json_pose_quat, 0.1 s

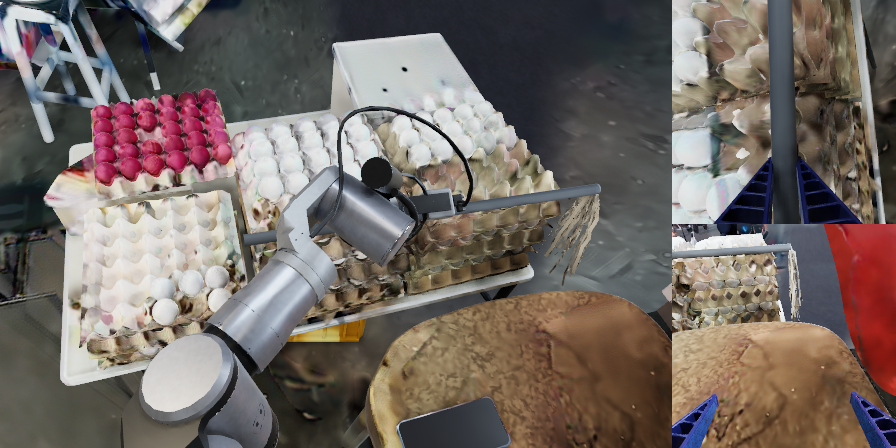R 334 -318 272, 92 26 -29, 26 -97 -3, 103. L 652 155 278, 60 -27 -76, -80 -28 -53, 19. Camera 126 224 953, 60 2 -80, 12 -99 6
{"right": {"position": [0.334, -0.318, 0.272], "rotation": [0.088, -0.797, -0.098, -0.590], "gripper": 0.103}, "left": {"position": [0.652, 0.155, 0.278], "rotation": [0.089, -0.727, 0.592, -0.338], "gripper": 0.019}}

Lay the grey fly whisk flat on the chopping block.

{"left": {"position": [0.646, 0.150, 0.301], "rotation": [0.089, -0.724, 0.593, -0.340], "gripper": 0.000}}
